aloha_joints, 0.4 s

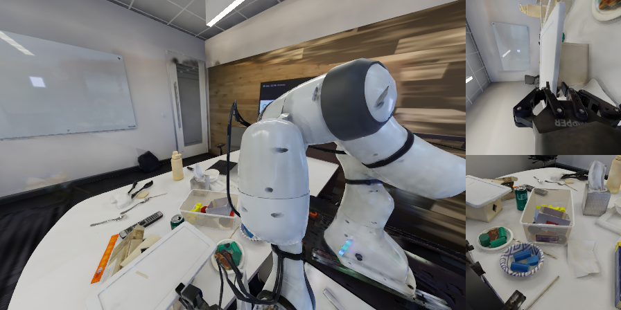R joints 53 56 23 -122 -121 89 75, 329 466 138, 97 13 -21, -21 -3 -98, 36. Camera 81 547 649, 63 -70 -34, -74 -68 3
[0.921, 0.971, 0.402, -2.132, -2.115, 1.548, 1.314, 0.41]

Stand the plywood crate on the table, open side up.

[0.932, 0.962, 0.418, -2.152, -2.088, 1.528, 1.319, 0.41]
